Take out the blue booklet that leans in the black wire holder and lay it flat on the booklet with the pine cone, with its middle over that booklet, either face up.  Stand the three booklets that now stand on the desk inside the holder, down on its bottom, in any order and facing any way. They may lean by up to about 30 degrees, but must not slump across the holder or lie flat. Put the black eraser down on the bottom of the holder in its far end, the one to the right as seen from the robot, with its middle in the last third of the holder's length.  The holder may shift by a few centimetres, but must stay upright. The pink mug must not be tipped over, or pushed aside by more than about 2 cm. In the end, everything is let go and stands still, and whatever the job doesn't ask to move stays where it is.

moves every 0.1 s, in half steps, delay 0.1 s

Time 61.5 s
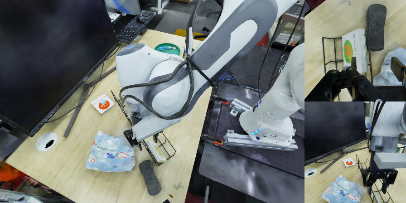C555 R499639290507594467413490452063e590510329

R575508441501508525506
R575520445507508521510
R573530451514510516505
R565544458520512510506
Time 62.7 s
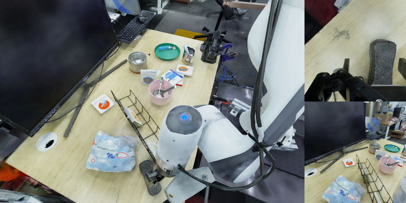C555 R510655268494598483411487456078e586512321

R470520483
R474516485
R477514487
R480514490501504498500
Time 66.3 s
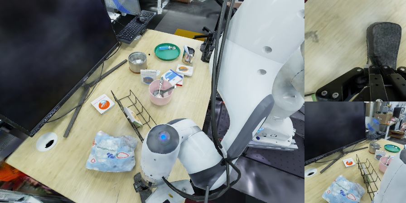C555 R499666263491598483410484459000e572522318

R531530510502500492500
R531530510502500492500
R531530510502500492500
R531530510502500492500
R531530510502500492500
R531530510502500492500
R531530510502500492500
R535508506501492494500
R537484502500486496500
R538460503494482495500
R540436504487478496500
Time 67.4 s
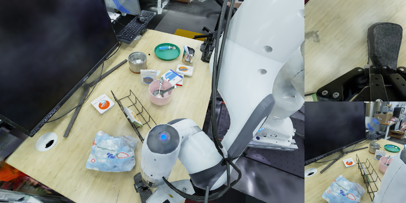C555 R499666262491598482411485457000e572522319

R529412518473480491500
R516396536465484490500
R496398554472488489500
R482408565484492492500
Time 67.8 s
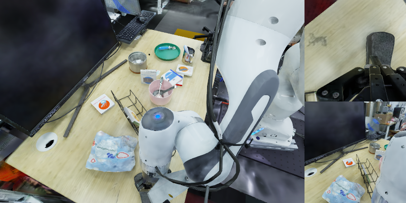C555 R500655263499594466413482453000e576518328

R471422559494496495500
R463426549500498496500
R457428543502500496500
R451430545504500497500
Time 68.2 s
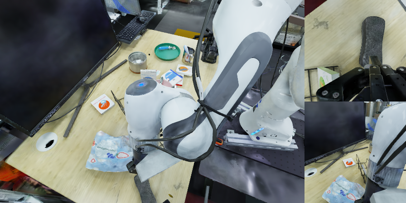C555 R495647271501594465413484454000e579516333

R445432553504500495500
R445434558506500496500
R461450543506500496500
R481464526
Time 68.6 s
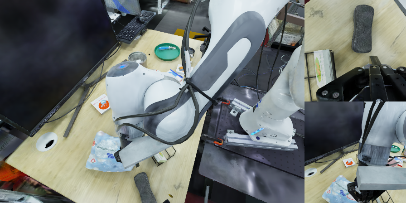C555 R485639279502594467412486455000e580515334

R497478510
R505486503
R508488502
R506488501
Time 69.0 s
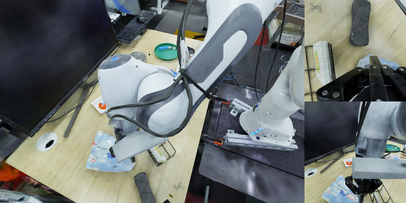C555 R484637280503594467412487455000e580515334

R506488501
R504488502
R504490502
R504494502
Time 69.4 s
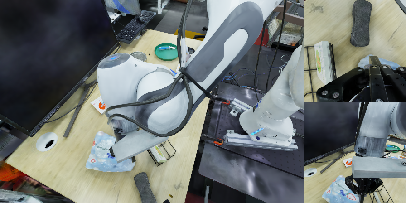C555 R484636280504595468412488454000e580515334

R504496502
hold
R504502502
R504504502
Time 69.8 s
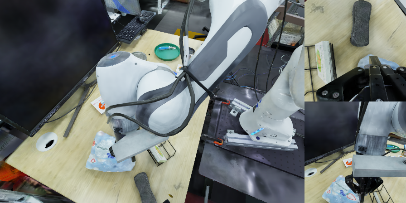C555 R485635280503595468412488454000e581515334

R504504502
R504504502
hold
hold
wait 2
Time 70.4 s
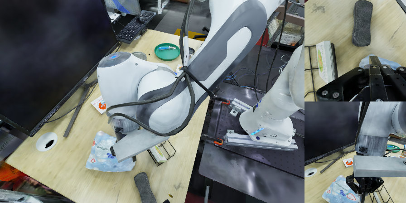C555 R485636281504595468412488454000e581515334

hold
R502514481499506506514
R507530463500512509514
R514544449501516512526
R518552440501518512516
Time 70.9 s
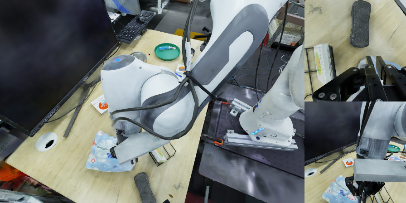C555 R485638279501595468411486457013e581515333

R518556440503518512528
R515558443503518512521
R513562451505516512526
R512566457504514511516
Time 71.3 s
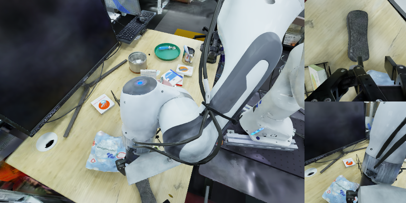C555 R490645269491595470408481466043e580515329

R506552470504510506514
R507550477505502503518
R504546482506496501512
R503544484507492499509
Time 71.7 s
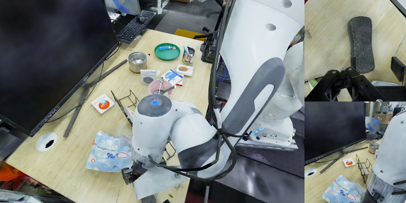C555 R492651265489595472408480468063e578517327

R501536485504494500500
R498534486504494500511
R497532488504494500511
R497532488504494500510
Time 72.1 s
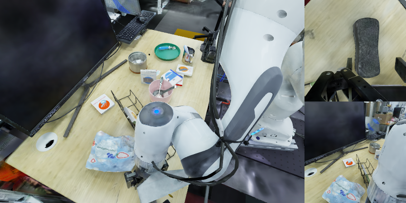C555 R494654264490596474408481465075e576518325

R498532486504494500500
R496532485504494500500
R496534485504494500500
R493530488
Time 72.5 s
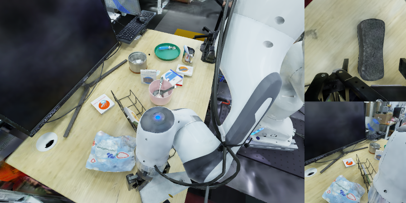C555 R496657264491597477409483461080e575518324

R490524488
R487520489
R485516490
R485516490
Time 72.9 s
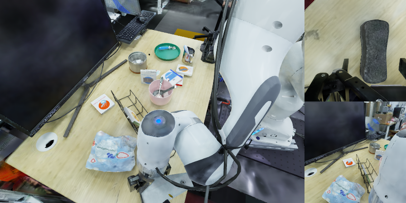C555 R497658264492597477410483460080e575519323

R485516490
R487514489
R491512491
R494506495
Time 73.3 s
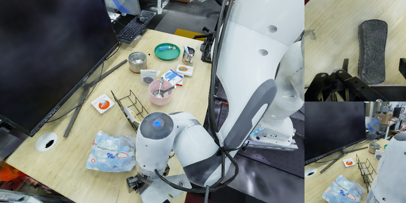C555 R496660263492597478410483460080e573520323

R496502498
hold
R501496503
R504496502
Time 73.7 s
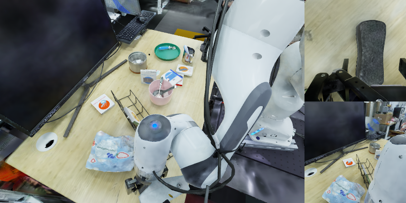C555 R495661262492597477410483460080e572521323

R504496502
R504496502
R504496502
R504496502
R504496502
R504496502
R504496502
R504496502
R504496502
R504498502
R505500503
R505500503
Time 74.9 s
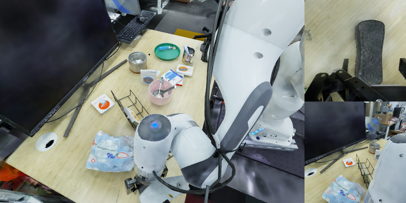C555 R494660262491597477410482460080e572521323

R505500503
hold
hold
hold
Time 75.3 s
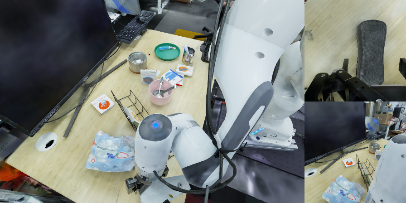C555 R495660262491597478410483460080e573521322

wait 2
R498516495
R497528492
R497536492
R494542490500500500495
R490544488497500501495
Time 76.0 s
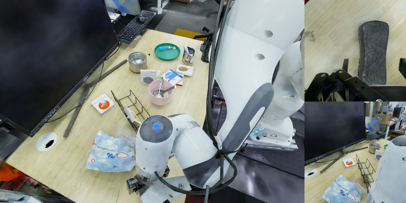C555 R496662262492597478410484460080e572521322

R486542487
R484540488
R484538488
R482534487
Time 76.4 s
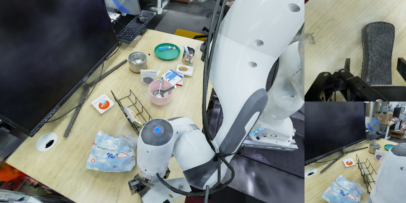C555 R497666262492597478410484460075e570523321

R479528488
R479524488
R478520490499500502492
R480520490499500502492
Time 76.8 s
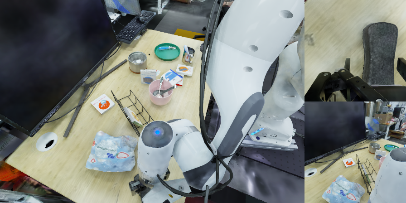C555 R497667261493597478410484460074e569524321

R480518490499500502490
R480520490
R482518491499498502460
R482518491499498502460
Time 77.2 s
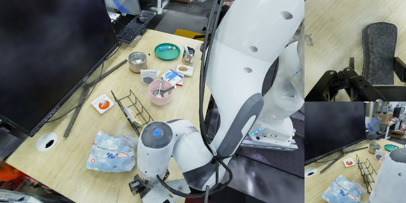C555 R497667261492597478410484460061e569524321

R484518492499500502460
R490516493500500500460
R501520498499500497460
R506524501499500497468
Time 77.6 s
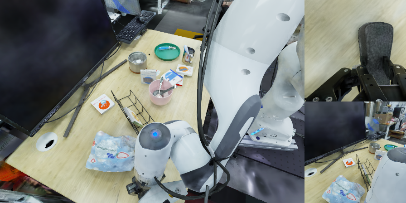C555 R493666260490597477410481460028e568525320

R511530505500500496477
R511528505500500496488
R511528505
R511528505
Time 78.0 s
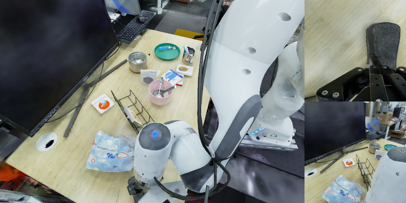C555 R493666259490597477410481460000e568525320

R511528505
R511528505
R511528505
R511528505
R511528505
R511528505
R511528505
R511528505
R511528505
R511528505
R511528505
R511528505
R511528505
R511528505
R508502506
R504476506
R486460515490500497516
R469444523481500502516
R456436532471498504531
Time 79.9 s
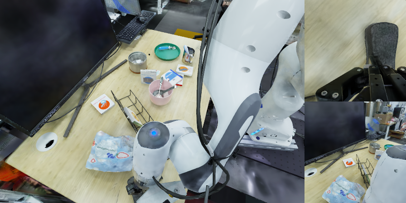C555 R491664259489596474410479462012e568524324

R449436537467496508522
R462458528471496499534
R477480515475496488528
R497506496482494473535
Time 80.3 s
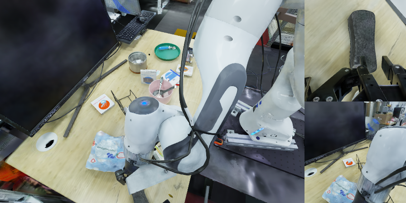C555 R484657266488592462410474466040e567525333

R506516483486492464526
R506514478489492468517
R506512478492494471523
R506510483493496474515
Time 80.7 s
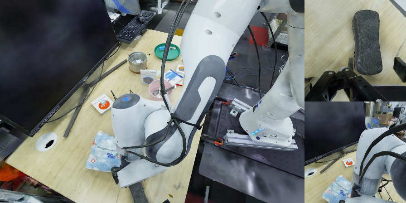C555 R485659265501591459408485464067e564529337

R507512486494496475514
R507510486494498475500
R506508487495498478500
R503502488495500482500
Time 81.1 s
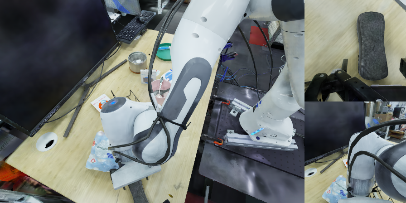C555 R486663264513590458407496463082e560533338

R503496490496500489500
R502492492496500494500
R503488493
R505488494
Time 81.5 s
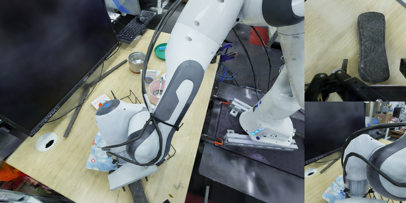C555 R486664264516589457407499463082e558535338

R505486494
R504488495
R504490497
R504492502
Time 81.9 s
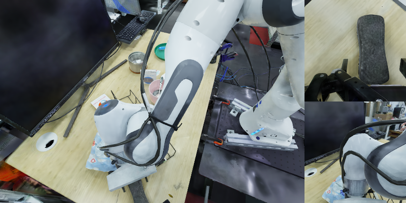C555 R486663263517588456407500463082e558535337

R504494502
R503496504
R503496504
R503496504
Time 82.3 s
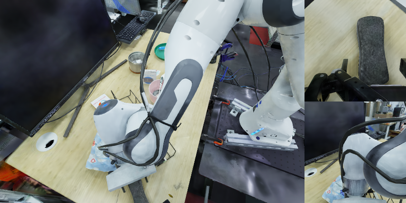C555 R486663263518588456407500463082e558535337

R503498504
R503500504
R505500504
R505502503
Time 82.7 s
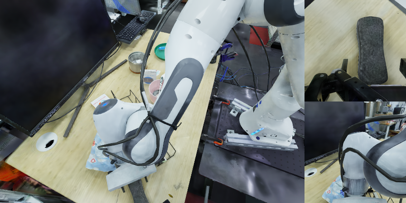C555 R486662263517588456407500463082e559535337

R505502503
R504502502
hold
hold
hold
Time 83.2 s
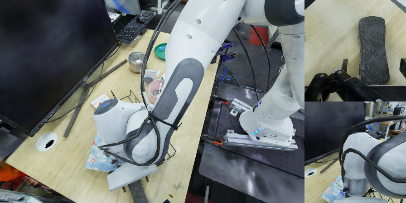C555 R486662263518588456407500462082e559535337

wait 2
R500514491
R503526486
R502534481
R500538478500500500495
R496538476497500501495
R492536476
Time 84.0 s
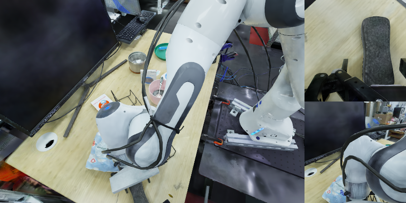C555 R488665262519589458408501462077e558535336

R489536477
R488534479
R488534479
R487528480
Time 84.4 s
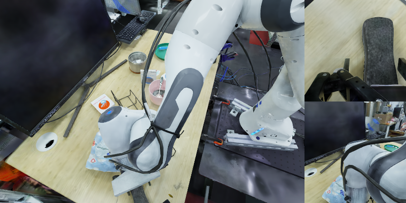C555 R489668261519588457408501462077e557537335

R485522481
R484518483
R483516485499500502493
R482516487499500502493
